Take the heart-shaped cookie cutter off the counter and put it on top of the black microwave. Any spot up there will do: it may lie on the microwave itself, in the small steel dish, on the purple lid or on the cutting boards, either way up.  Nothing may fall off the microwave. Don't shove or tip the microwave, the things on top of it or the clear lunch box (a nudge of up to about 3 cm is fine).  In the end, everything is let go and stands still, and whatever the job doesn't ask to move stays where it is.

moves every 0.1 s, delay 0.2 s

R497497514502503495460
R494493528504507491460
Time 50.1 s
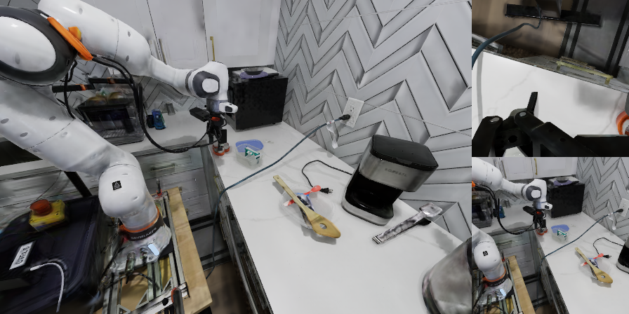C535 R473604409490598481444510582088e400503337

R491491542506511485460
R489489549508513481460
R491490537507510485466
R492491533507511484477
R495492532508513482487
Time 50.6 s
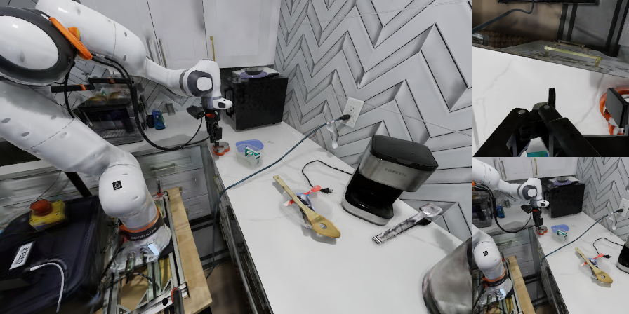C535 R471603420500599486452512587050e399504338

R496495536508514479500
R495497537508515478500
R495498537509515477500
R497499537509516477500
R498501537509516477500
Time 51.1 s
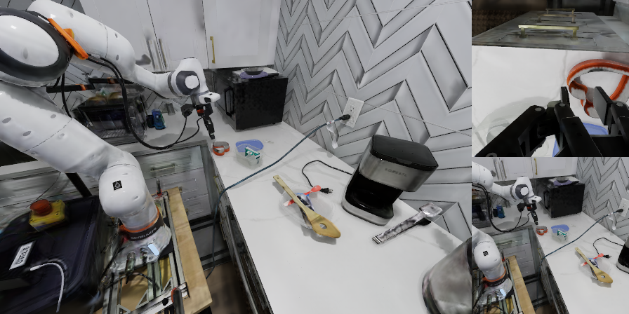C535 R467601435519598494469512594032e394505339

R499502538509516477500
R501502528507511484500
R501503529507510486500
R503502529506509488500
R503502531506508489500
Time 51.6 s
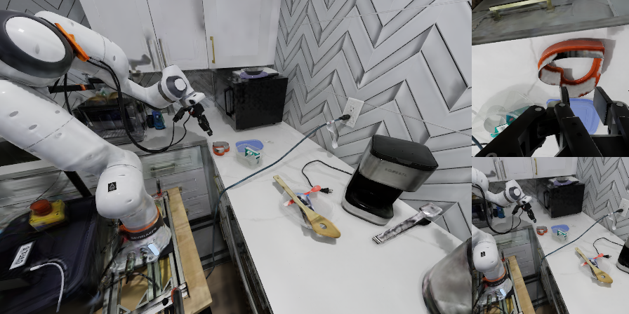C535 R463602447543590498488508599032e390506344

R501503530506507491500
R501503527505506493500
R502502524504505495500
R502502521504504496500
R502501518503503497500
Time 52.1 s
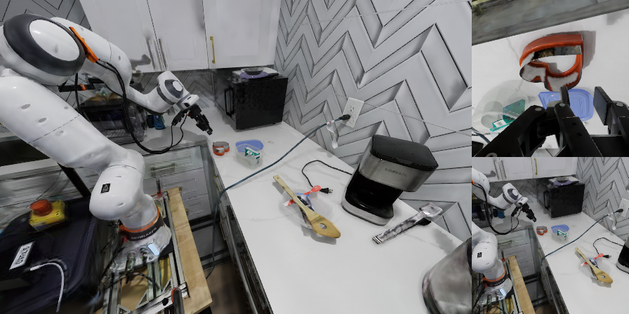C535 R462604455554584498498504600032e390507350

R501501517503503497500
R501500516502503497500
R501500515502502497500
R502499511501502498500
R502498507
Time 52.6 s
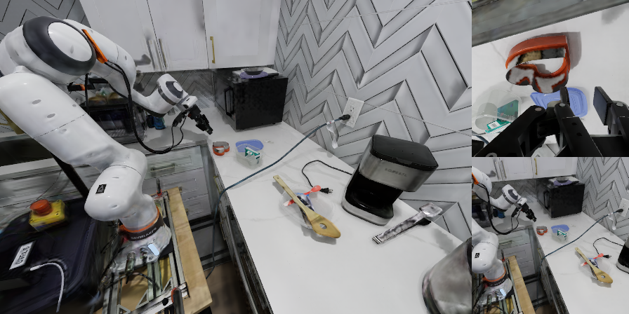C535 R462606459557582499501501600032e392507354

R502497505
R502496504
R502496504
R503496503
R502497503
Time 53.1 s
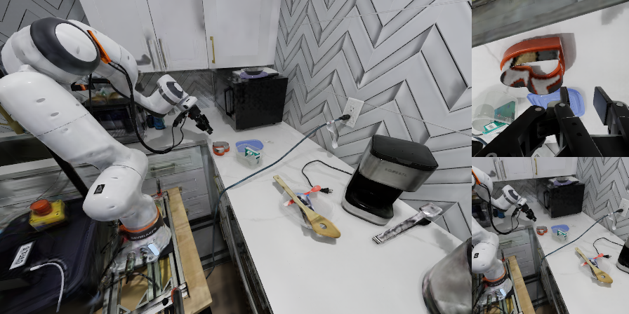C535 R462606461558581499501500600032e394507355

R501498502
hold
hold
hold
hold
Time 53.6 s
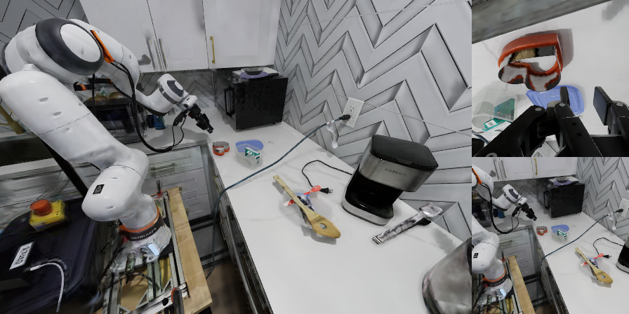C535 R462605462558581498503500600032e395506356

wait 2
R507508492500495495500
R514517485501491492500
R518527484501488489500
R519530484502487488500
R517527487502488489500
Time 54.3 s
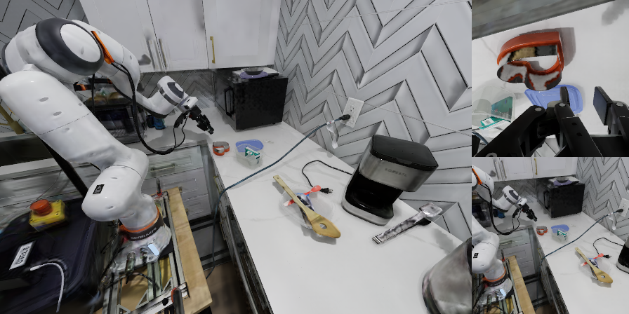C535 R464608461561579500498501600032e394507356

R514523491502492492500
R511518494502495495500
R509514497502497497500
R507512499502498498500
R506510499
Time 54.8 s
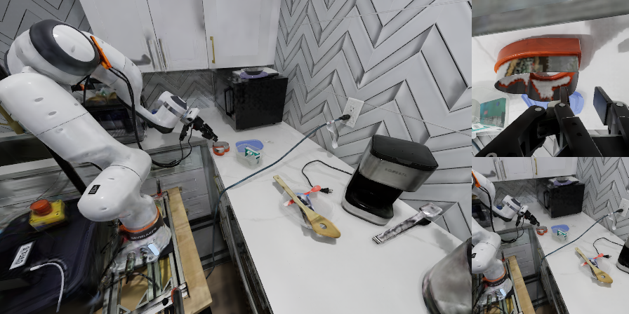C535 R469617458568573507488502599032e391508358

R505510499
R505511500
R505511500
R504510500
R503507500
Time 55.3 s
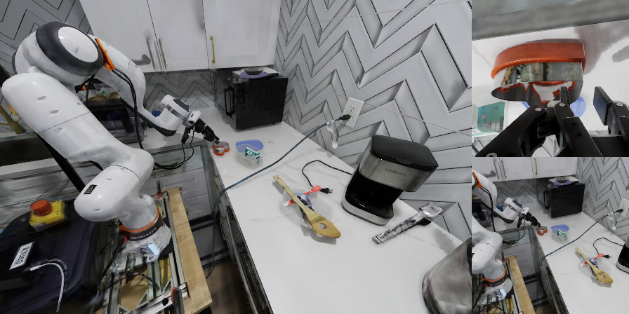C535 R471620457569572507488501599032e391509361

R501505500
R500503500
R500502500
R501502499
R502501498
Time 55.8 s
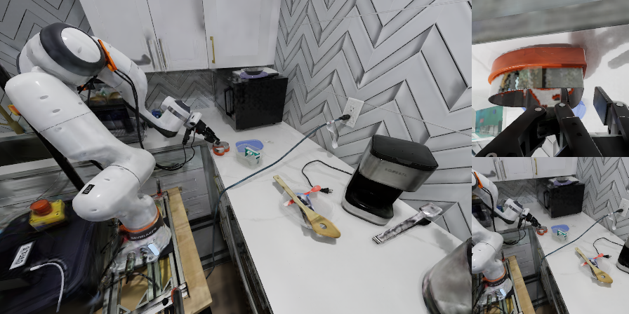C535 R472622458569572508488501599032e391509362

R502501498
hold
hold
hold
hold
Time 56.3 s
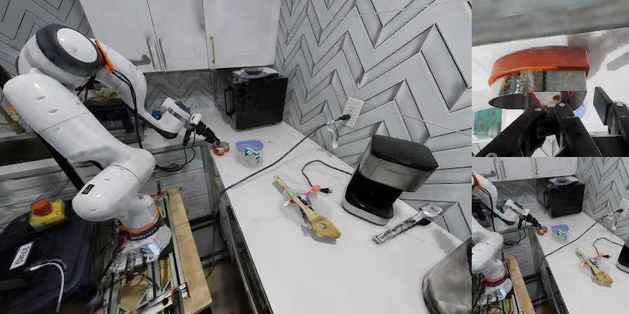C535 R472622457569572509487500599032e389510363

hold
hold
R499500501500500501468
R499500501500500501468
R499500501500500501470
R499500501500500501481
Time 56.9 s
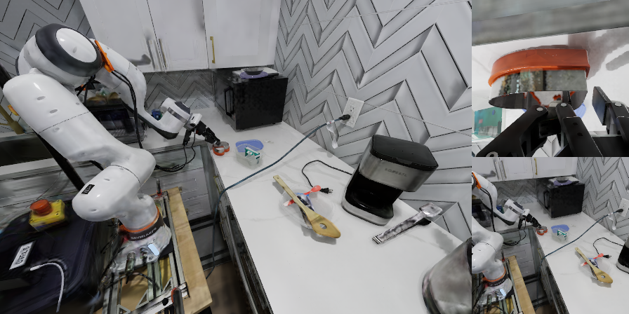C535 R472622457569571509487500599024e389510363

R499500501500500501490
R499500500
hold
hold
hold
R498500501
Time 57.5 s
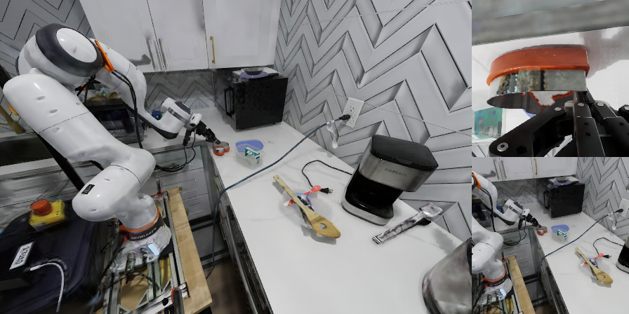C535 R472622457569572509487500599003e389510362

R498500501
R498500501
R498486501
R498473500
R499453501499497500497
R500440500498496500497
R502429503497493499497
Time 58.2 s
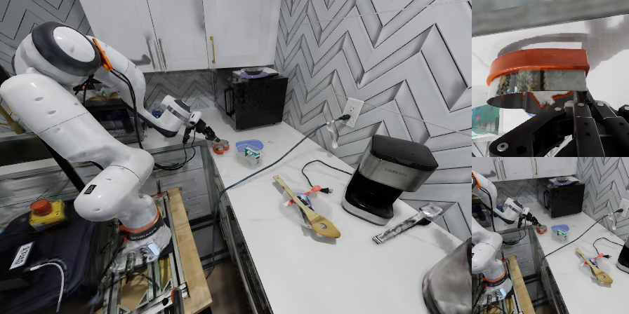C535 R472618459568572511486498599002e390509360

R503422505497492498497
R505418508497490497497
R505417510497489498497
R507418512498487498497
R507420514498487499497
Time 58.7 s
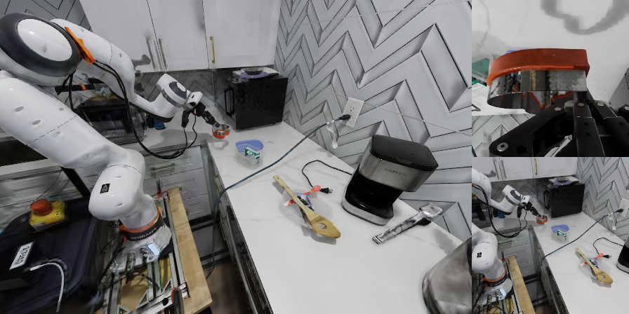C535 R473594462566573519475498597002e389507348

R508422517497486499497
R508423520497486500497
R509424524497485500497
R509426528497484501497
R511429533497484502497
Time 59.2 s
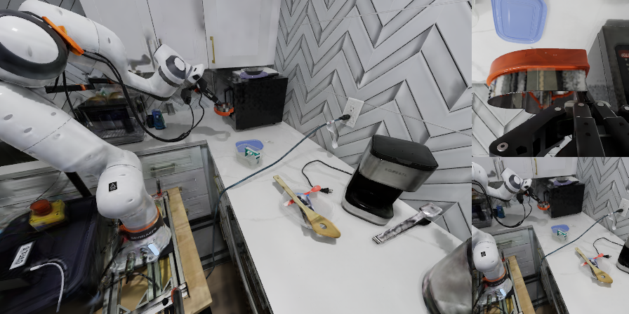C535 R478566469563572530458499591002e391505342

R512431536497484503497
R513432540497485503497
R513432543498485503497
R512435545498486503497
R512438546498487503497
